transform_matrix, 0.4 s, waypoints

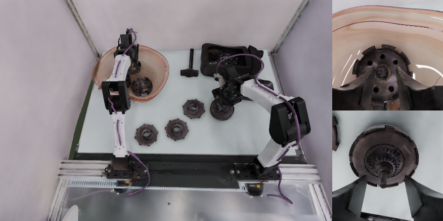R 327 -185 72, 27 10 -96, 35 -94 0, 65. L 644 332 109, 75 9 -66, -2 -99 -16, 35. Camera -156 64 950, 46 6 -88, 2 -100 -6
right matrix: 0.899 0.347 0.266 0.327 0.333 -0.938 0.097 -0.185 0.283 0.002 -0.959 0.072; gripper: 0.065
left matrix: 0.661 -0.022 0.750 0.644 -0.137 -0.986 0.092 0.332 0.738 -0.164 -0.655 0.109; gripper: 0.035

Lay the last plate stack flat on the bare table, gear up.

right matrix: 0.887 0.349 0.302 0.338 0.331 -0.937 0.108 -0.177 0.320 0.004 -0.947 0.048; gripper: 0.066
left matrix: 0.655 -0.021 0.755 0.645 -0.150 -0.983 0.103 0.335 0.741 -0.181 -0.647 0.108; gripper: 0.026
